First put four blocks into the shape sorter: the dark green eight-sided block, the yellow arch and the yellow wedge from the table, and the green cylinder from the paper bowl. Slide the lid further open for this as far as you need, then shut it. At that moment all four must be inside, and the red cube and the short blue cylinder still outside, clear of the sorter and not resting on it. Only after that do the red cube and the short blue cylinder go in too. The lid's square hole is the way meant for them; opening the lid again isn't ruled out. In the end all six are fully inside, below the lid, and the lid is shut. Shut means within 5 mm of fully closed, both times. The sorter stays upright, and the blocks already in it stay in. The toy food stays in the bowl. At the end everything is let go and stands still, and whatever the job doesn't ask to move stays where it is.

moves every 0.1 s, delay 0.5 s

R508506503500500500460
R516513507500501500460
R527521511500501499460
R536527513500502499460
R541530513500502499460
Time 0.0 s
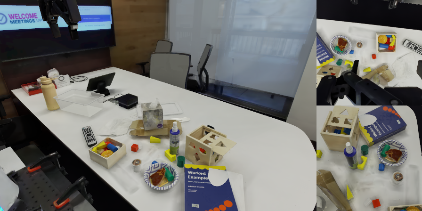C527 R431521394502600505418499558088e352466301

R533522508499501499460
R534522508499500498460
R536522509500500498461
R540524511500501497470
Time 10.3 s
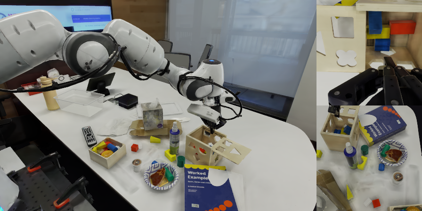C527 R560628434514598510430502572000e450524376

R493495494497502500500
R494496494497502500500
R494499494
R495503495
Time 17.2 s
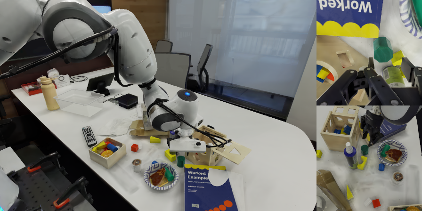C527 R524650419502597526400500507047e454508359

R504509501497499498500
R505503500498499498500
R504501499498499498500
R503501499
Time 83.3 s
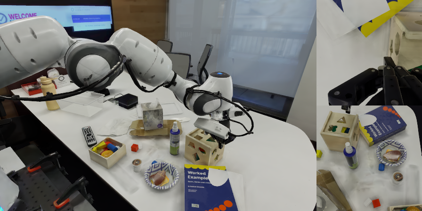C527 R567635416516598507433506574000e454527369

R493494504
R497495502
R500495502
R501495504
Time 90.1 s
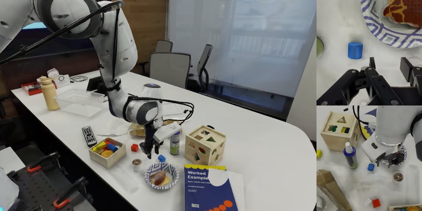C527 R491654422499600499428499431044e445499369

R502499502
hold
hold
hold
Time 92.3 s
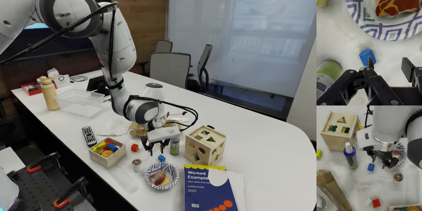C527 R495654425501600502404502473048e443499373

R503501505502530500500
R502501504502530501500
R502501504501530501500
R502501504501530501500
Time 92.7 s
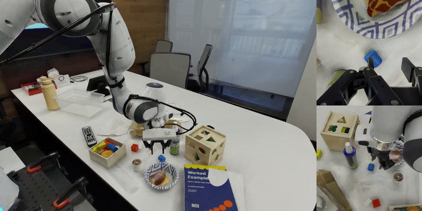C527 R496653426502600503400502504048e442499376

R502502504501529501500
R502503504502529501500
R502504504502530501500
R502504503502530501500
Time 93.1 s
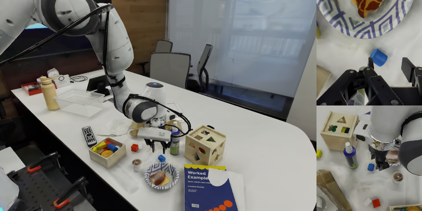C527 R498653427503600504405502532048e440500379

R501504503501528501500
R500504503501527501500
R503516505501519501500
R506527507501513501500
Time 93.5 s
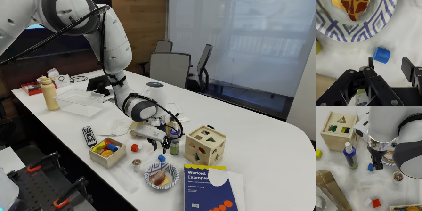C527 R499653429504600504417501556048e438500382

R506534506500508501500
R505537504500506501500
R502532502500504501500
R499526500501504501500
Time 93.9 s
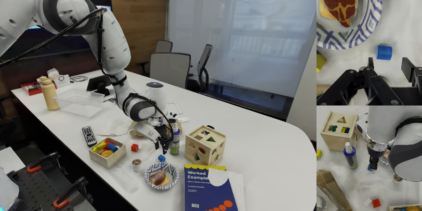C527 R500654430506600504433501574048e437503384

R498516500501504501500
R498508501501504501500
R498503501501504501500
R498501501501504501500
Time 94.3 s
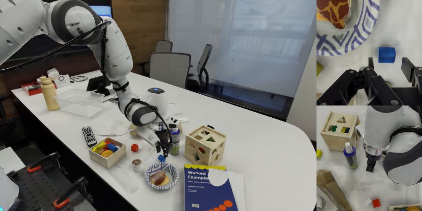C527 R502663430506600504435501576048e439509387

R497501501501504502500
R496501500501504502500
R496501500500503502460
R496501500500502502460
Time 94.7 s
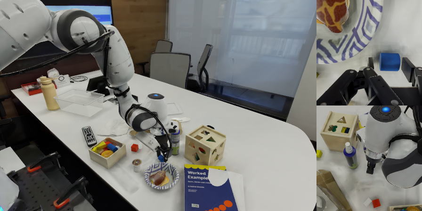C527 R502667430506600504435501576048e439513387

R496501500500501501460
R497501500500500501464
R498501500500500501472
R498501500500500501472
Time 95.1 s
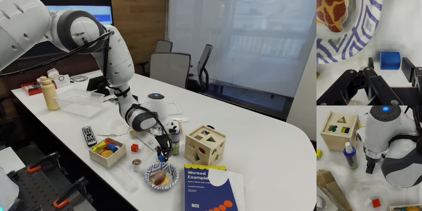C527 R502666430506600504437501578046e439513387

R498501500500500501472
R498501500
R498501500
R498501500
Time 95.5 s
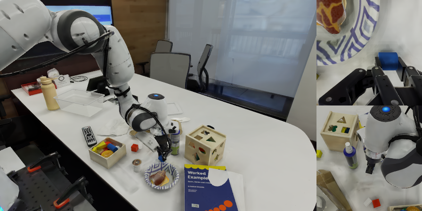C527 R502667431506600504438500578028e439513388

R498501499
R496493498
R495486497
R494469496
R495453494
R497440493
R497433493
R496441491
R496452489
R496469488
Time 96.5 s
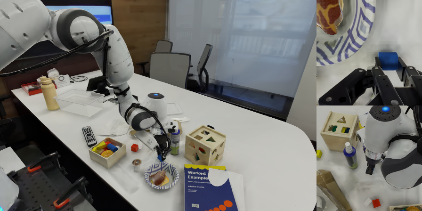C527 R501665431505600505438500578028e439511387

R497481488
R498489489
R499491490
R501491491
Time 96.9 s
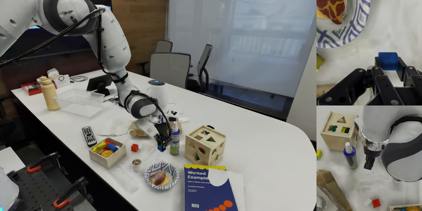C527 R501650433504600506438498578028e436501385

R502490494
R501491497
R500495499
hold
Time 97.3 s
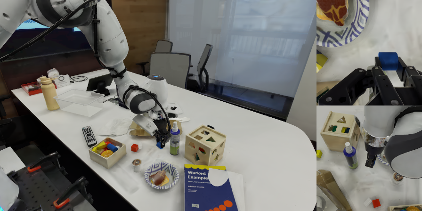C527 R500647431503600505438498579028e434496383

hold
R502502500
R503502500
R503502501
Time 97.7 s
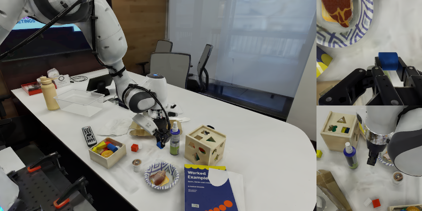C527 R500644430504600505438499579028e433495383

R503502501
R502502502
R502502502
R502502501
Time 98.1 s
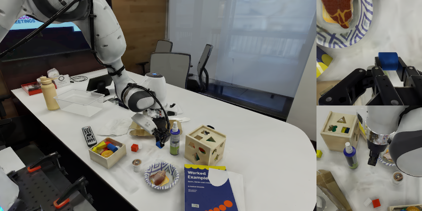C527 R499644429505600504438500578028e433494383

R501502501
R501502501
R501502501
R507496496
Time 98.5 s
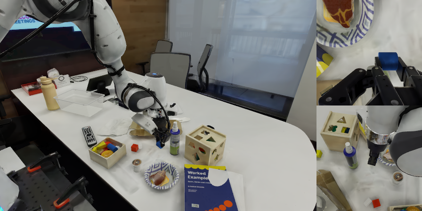C527 R500644429505600504438500578028e433494383

R513489492
R525475483499499501490
R535463476499498502490
R544453473498497504490
R549447473498496505490
R548454485498495505490
R544464497498495505490
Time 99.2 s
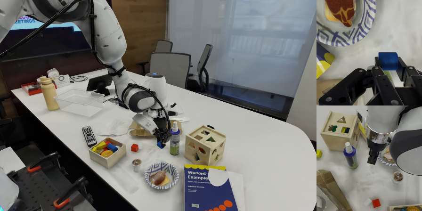C527 R503643428507600504438501579028e434493381

R540475507498495505490
R539486517499495505490
R540495524499496504490
R542501527499496504490
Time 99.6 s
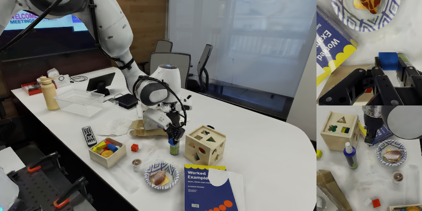C527 R516632421506600503438502578028e435491377

R532505521499496504490
R532507522499496504490
R531508522499496504490
R532507523499497504490
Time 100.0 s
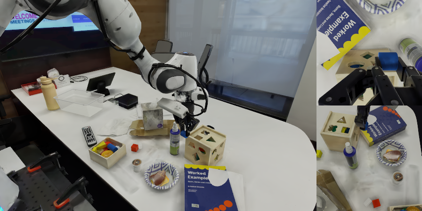C527 R530622422504600502436501577028e439493375

R526506520499497503490
R520511515500498503490
R513514510500498503490
R509516507500498503490
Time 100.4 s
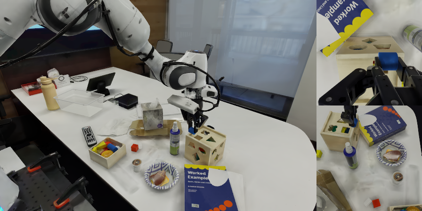C527 R539623428503600500435501576028e443503377

R506514506500499503490
R504510505
R501507503
R499506502
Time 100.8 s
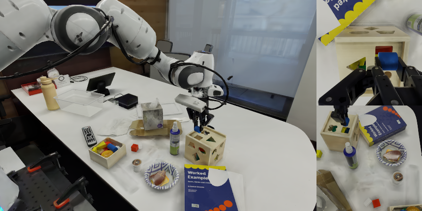C527 R545626433502600500434502575028e446514379

R497506501
R497506500
R497504501
R498502501
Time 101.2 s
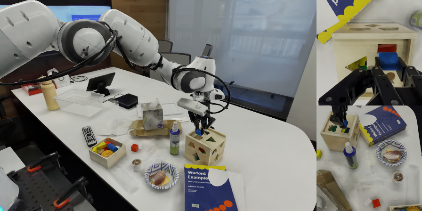C527 R547630434502600499433502574028e447520379

R499500502
R499498502
R499498502
R499498502
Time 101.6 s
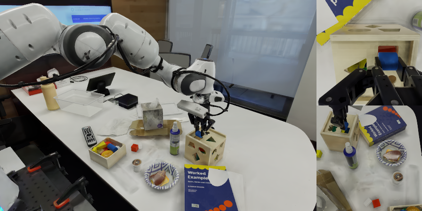C527 R546633433502600499433502574028e448521379

R498499502
R498499501
hold
hold
hold
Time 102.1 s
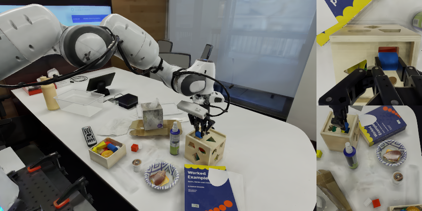C527 R546633433501600499433501574028e448522379

hold
hold
R499500500
R499500500
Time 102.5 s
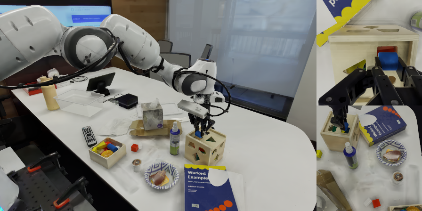C527 R546633434500600500434500575028e448523379

hold
hold
hold
hold
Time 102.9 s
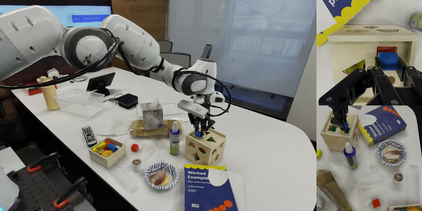C527 R546633434499600500433500574028e448523379

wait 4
R499503501
R499505501
R499507501
R500509501
R501509501
R502509502
R503506503
R504503503
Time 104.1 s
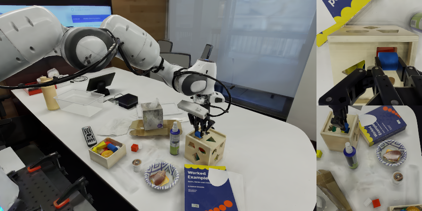C527 R546633434499600499433500574028e448523379

R505502504501500498514
R505501504501500498507
R505501504501500498507
R505501504
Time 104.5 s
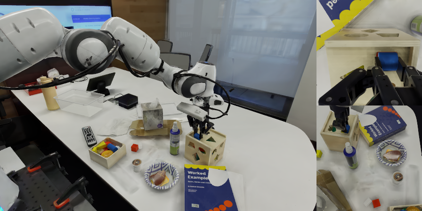C527 R544636433498600499433500574028e449524379

R505502503
R504502503
R503502502
R502501501
